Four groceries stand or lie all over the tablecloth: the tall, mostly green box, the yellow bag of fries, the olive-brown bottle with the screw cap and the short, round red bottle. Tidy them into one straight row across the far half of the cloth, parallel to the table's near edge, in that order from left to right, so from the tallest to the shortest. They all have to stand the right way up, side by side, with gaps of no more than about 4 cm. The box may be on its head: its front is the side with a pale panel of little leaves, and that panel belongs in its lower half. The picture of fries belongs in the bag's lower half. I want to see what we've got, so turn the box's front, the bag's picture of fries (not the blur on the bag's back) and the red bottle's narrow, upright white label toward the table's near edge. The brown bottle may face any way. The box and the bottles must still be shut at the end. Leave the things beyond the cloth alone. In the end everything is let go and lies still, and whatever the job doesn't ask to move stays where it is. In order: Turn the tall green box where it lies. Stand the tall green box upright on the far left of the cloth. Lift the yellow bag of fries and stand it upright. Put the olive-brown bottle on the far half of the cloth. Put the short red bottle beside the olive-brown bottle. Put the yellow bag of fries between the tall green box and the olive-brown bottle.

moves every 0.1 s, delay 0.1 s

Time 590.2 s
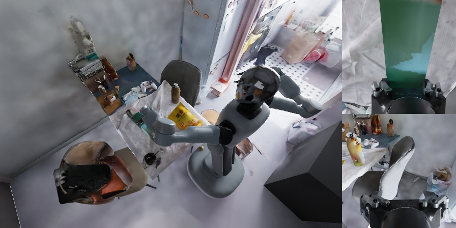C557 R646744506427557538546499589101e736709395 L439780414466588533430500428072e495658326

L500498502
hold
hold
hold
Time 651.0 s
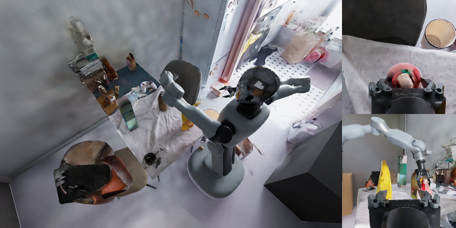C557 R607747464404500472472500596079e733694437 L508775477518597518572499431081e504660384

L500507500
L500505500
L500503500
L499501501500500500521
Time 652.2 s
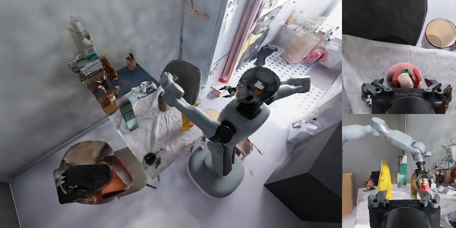C557 R607747464404500472472500596079e733694437 L508777477518597518572500430100e504661385

L498485498
L497487497
L497487497
L497486497
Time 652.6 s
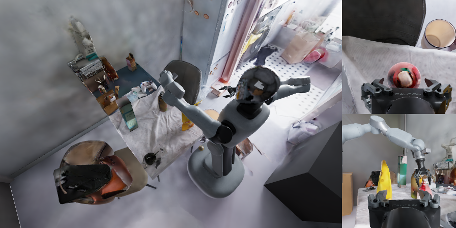C557 R607747464404500472472500596079e733694437 L507771477518597518571500430100e505657383

L497486497
L497486496
L497486496
L497487497
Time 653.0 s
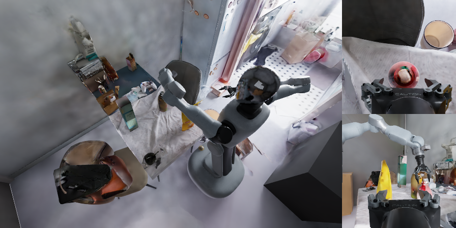C557 R607747464404500472472500596079e733694437 L506765475518597518572500430100e506654381

L497487497
L496487496
L496486497e506488497
L497487497e507489498
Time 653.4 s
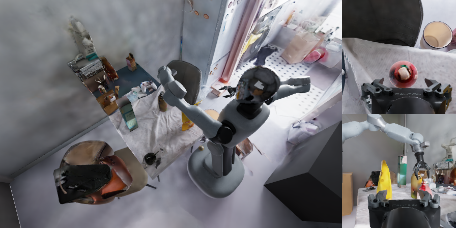C557 R607747464404500472472500596079e733694437 L505759474518597518572500430100e506651379

L499493499
L499498500
hold
hold
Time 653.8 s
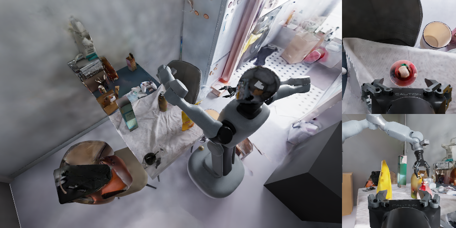C557 R607747464404500472472500596079e733694437 L505757474518597518572500430100e508648378

hold
L503496498e502496498
L510485494500501501500e506487494
L519471488499504502500e513475488
L527460480499506502500e520465482
L534455470498506503500e526459475
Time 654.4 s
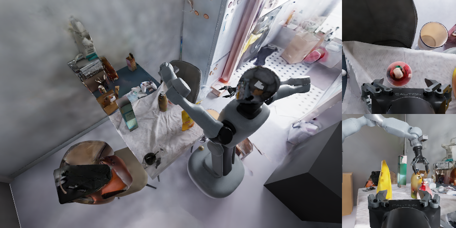C557 R607747464404500472472500596079e733694437 L511747470517597517569501427100e513640373

L538454460497506504500e532456468
L541456451495507505500e538456463
L540461444494506506500e542459459
L538467439494505506500e545464455
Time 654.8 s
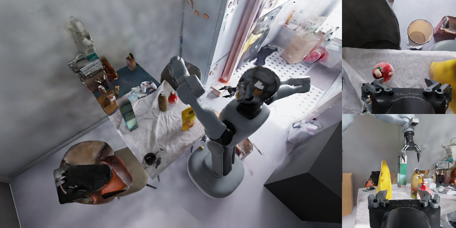C557 R607747464404500472472500596079e733694437 L524729454512599512563502422100e525625361

L535475436494503506500e545470453
L530483437494502506500e544477454
L526489442494501505500e540484459
L520494450495500504500e534490465
